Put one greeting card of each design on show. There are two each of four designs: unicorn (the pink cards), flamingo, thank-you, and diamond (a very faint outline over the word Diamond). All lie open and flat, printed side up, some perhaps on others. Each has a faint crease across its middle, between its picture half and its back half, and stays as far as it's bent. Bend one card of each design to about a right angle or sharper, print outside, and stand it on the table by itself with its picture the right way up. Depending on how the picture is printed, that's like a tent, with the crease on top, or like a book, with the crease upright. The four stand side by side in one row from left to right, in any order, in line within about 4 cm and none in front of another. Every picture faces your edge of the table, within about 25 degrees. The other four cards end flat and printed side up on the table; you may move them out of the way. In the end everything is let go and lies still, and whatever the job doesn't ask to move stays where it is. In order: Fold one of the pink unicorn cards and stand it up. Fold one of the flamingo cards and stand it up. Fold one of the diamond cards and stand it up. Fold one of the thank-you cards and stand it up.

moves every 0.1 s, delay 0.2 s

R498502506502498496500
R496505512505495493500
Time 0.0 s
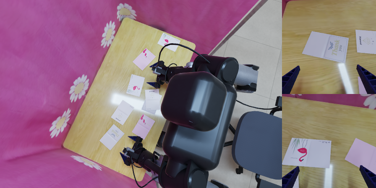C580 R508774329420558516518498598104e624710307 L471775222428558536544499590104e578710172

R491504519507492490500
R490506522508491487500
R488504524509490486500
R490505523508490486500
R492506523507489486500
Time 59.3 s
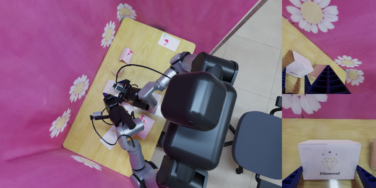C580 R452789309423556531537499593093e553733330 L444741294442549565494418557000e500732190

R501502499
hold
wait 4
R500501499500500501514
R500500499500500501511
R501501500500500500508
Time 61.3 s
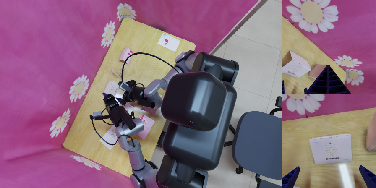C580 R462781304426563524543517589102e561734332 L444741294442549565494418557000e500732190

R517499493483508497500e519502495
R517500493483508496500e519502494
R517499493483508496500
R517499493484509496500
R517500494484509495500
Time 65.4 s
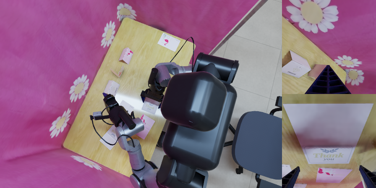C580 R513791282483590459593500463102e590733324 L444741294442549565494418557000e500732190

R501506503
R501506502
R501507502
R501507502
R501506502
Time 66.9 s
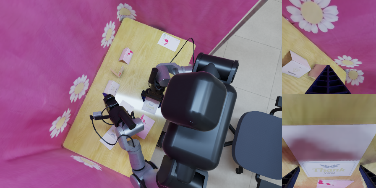C580 R514797284483590459593500462102e591732323 L444741294442549565494418557000e500732190

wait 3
R500502500500500500494
R500503500500500500494
R500503500500500500488
R500503501500500500488
R500495502501500500488
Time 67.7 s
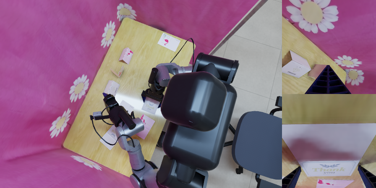C580 R514797283483589458593500462097e591732323 L444741294442549565494418557000e500732190

R500488502501500500494
R499478500500500500494
R498473501500500500494
R498482501500500501504
R498494501
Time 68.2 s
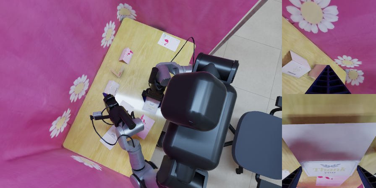C580 R514792283484590459593499462095e591732324 L444741294442549565494418557000e500732190

hold
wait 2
R496494507501496504500
R492488513502491507500
R486483520503488510500
R485480523504486512500
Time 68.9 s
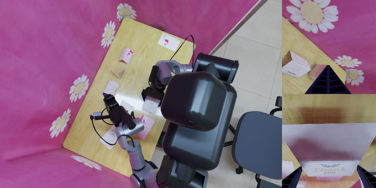C580 R513787285482589459594503467095e590732327 L444741294442549565494418557000e500732190

R484480525505485512500
R484479523504485512500
R484480524505486512500 L503497505499503499500
R484481524505486512500 L507494511498506498500
R484480523505486512500 L508490516497508499500
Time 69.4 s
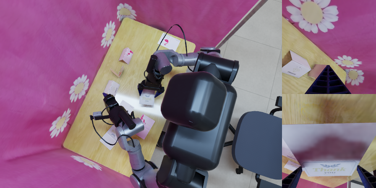C580 R506777296475588459597524493095e586728339 L444741295443549565494418557000e500731190

R484482525506487512500 L510489520496510498500
R484483524506486512500 L512488522496511498500
R484483524506486512500 L511487521496511499500
R484484524506487512500 L511488521497511498500
R485485524507487511500 L510488521497510498500
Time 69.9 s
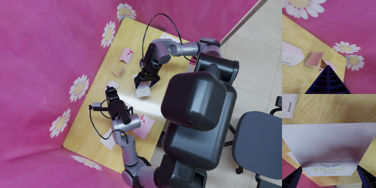C580 R499768308467585460587544522095e582722349 L451736304457556571501422562000e490726197

R485486524507487511500 L510489521497510498500e486488522
R484486524507487512500 L511488521497511498500
R484487524507488512500 L510489520497511497500
R485487524508488511500 L510488520498511498500
R485488524508487511500 L510489521498511498500
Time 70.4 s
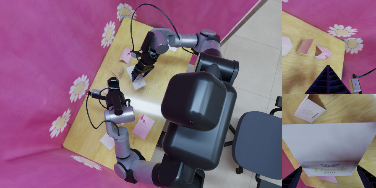C580 R491760319459582461567556549095e579717356 L458731315475561575511425565000e482720207

R484488524508487511500 L511489521498511497500
R484489524508488511500 L510488521498510497500
R485490524509488511500 L510489521498510498500
R485491524509488511500 L512489522499511498500
R485490524509488511500 L512490523499511498500e490476519
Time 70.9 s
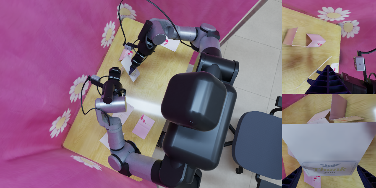C580 R484755331452579462540558571095e577713360 L464725326494565576521426564000e476711217

R485490524509489511500 L510496527499510498500e492476520
R485491524509489511500 L508504530499508499500
R487492521508490509500 L508514529499504499500
R488493518507492508500 L506520528499502499500
R493496510504496505500 L503520522e502491513
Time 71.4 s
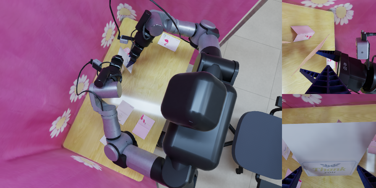C580 R477750343445575463510549586095e575710363 L471723340509565575529426561000e474702229

R498498504 L501517517e499490508
R499500501500501503500 L489511508
R499500500500503505500 L483506502
R499501499500503506500 L478504499
R499500499500503506500 L478506497e494491496
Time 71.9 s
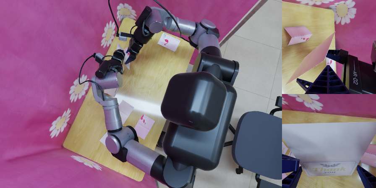C580 R474749347441572465503546589095e575710363 L471731348511566574530427561000e475698235

R499501499500503506500 L480510495e493493494
R499501499500503506500 L479515492
R499501499500503506500 L485518492
R499500499501503506500 L487518491
R499500500501503506500 L491518491
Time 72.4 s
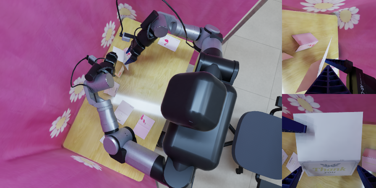C580 R473749346431566469503546589095e581714358 L461735347511566574530426561000e474696234

R499500499500503506500 L493518490
R499500500500503506500 L497519490e496506486
R499500499500503506500 L501520489e496506485
R500500500500502504500 L502515492
R500500500500501502500 L503509495
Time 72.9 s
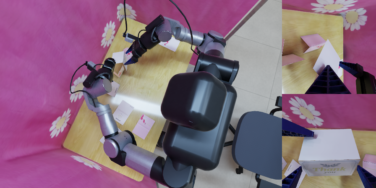C580 R473749346423558473503545589095e587717353 L458744342511566575529426561000e473699230

L497492489
L493480480
L494481484
R503505510502502498500 L497480486
R506509520505503495500 L497475483
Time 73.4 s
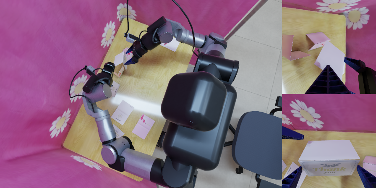C580 R473749346421556474503546589095e589718351 L457742336510566574529427561000e471699224

R505508516504502496500 L495479488
R506509519504503495500 L499491496
R509514528506504492500
R510516534507505491500
R506511522505503494500
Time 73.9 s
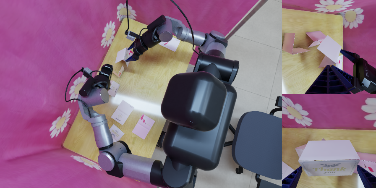C580 R476753355425564482511538592095e589717353 L457734331511566575530426561000e468697219

R506512520504503494500
R508515527506504492500
R510517533507504491500
R506512521504502494500
R506513521504503494500
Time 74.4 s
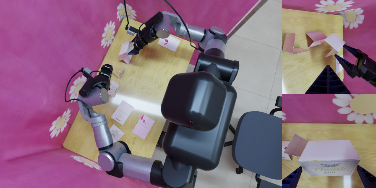C580 R479760369433574495521526594095e586713357 L457734331511566574530426561000e468697219

R507516527506504493500
R508518532507504492500
R506513521504503494500
R505514520504503494500
R505519526506503493500
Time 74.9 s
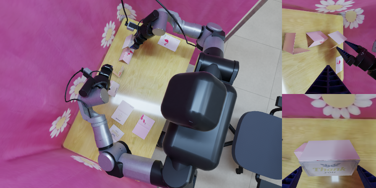C580 R483767382442581506529514595095e583711360 L457734331511566574530426561000e468697219

R506521528506504492500
R504516519503503495500
R501516511502501497500
R499518507
R499518504500501498500
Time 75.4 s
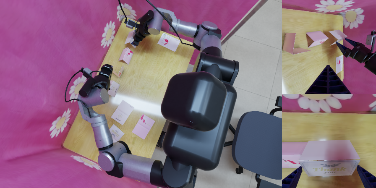C580 R485775393450585516535503594095e578711361 L457734331511566574530426561000e468697219

R499514504
R499511503
R500510503501500499500
R500508502
R499507501
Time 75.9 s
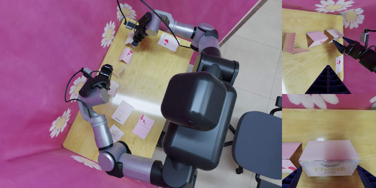C580 R484782396452586517536501593095e575713361 L457734331511566574530426561000e468697219

R499507502
R500507502
R500506501
R500504500
R500502500
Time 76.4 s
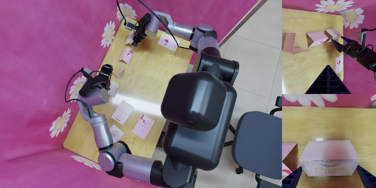C580 R484785397453586518536500593095e574713360 L457734331511566574530426561000e468697219

hold
hold
hold
R500501500500501499514 L500500500500500500540
R500501500500501499509 L500500500500500500540
R500501499500500500506 L500500500500500500540
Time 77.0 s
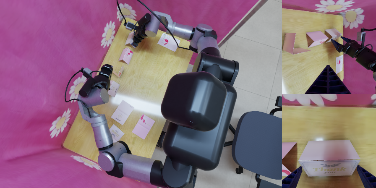C580 R484786397453586518536500593095e574714360 L457734331511566574530426561005e468697219

L500500500500500500540
L500500500500500500540
L500500500500500500540
L500500500500500500529
L500500500500500500515
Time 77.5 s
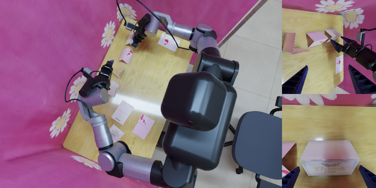C580 R484786397453587518536500593102e573714360 L457734331511566574530426561082e468697219

hold
hold
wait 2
R504488499
R507477497
R515473494502499502500
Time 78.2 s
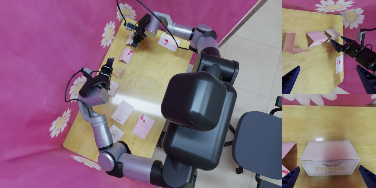C580 R484785397453587518536500593102e575713360 L457734331511566574530426561103e468697219

R519478490503499504500
R520483490503499504500
R511489495502499502500
R510496495502499503500
R511499494503499504500
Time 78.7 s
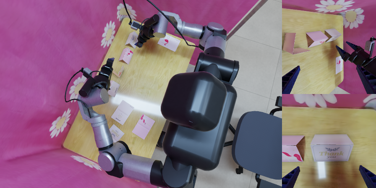C580 R491775393449584520535499594102e586710359 L457734331511566574530426561103e468697219

R513502492503499504500
R509500494502499503500
R508501495501499502500
R505500497502499502500
R506501497
